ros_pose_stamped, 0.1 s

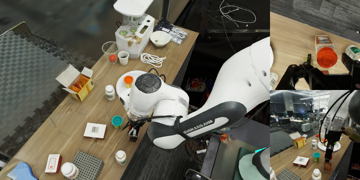R 527 136 98, 11 4 -99, -36 93 0, 66. Camera 372 400 851, 27 -48 -83, -87 -49 0
pose: {position: {x: 0.5275, y: 0.1362, z: 0.0982}, orientation: {x: -0.182, y: 0.982, z: 0.012, w: 0.059}}
gripper: {position: 0.0658}

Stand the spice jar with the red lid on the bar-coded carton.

pose: {position: {x: 0.5255, y: 0.1348, z: 0.1002}, orientation: {x: -0.182, y: 0.981, z: 0.013, w: 0.060}}
gripper: {position: 0.0250}
